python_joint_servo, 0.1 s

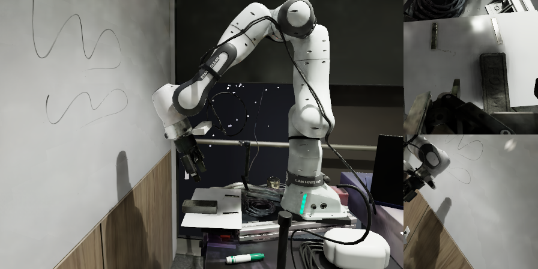R joints 0 3 6 -138 2 116 9, 368 48 182, -43 1 -90, 9 100 -3, 89. Camera 261 904 526, 12 -97 -21, -99 -12 0
arm.servo_j([-0.001, 0.046, 0.096, -2.409, 0.043, 2.023, 0.164])
arm.gripper.move(0.089)

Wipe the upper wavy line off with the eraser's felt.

arm.servo_j([0.002, 0.271, 0.101, -2.216, 0.045, 1.902, 0.135])
